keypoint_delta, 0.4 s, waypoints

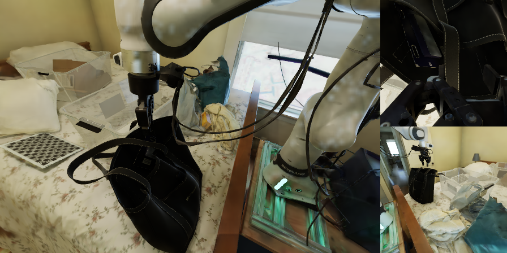R -110 309 377, 0 100 -10, 7 -10 -99, 53. Camera 669, 4 62 78, 100 -6 0

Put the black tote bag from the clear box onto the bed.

R503500500496499496495500505
